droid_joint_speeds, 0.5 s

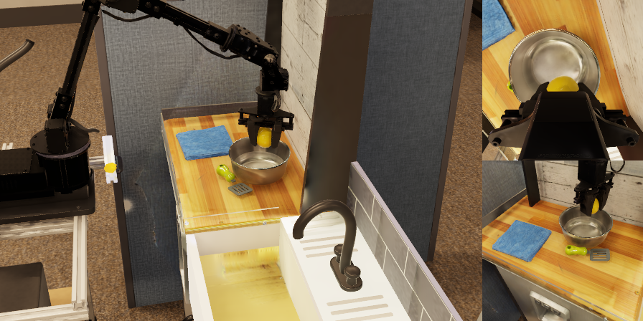R joints -2 21 7 2 63 -70, 358 -15 79, 0 2 -100, 92 -39 -1, 27. Camera 108 -1022 673, 17 83 -53, 98 -20 0

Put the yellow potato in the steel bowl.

[0.10, 0.00, 0.01, 0.00, 0.00, 0.07, 0.60]
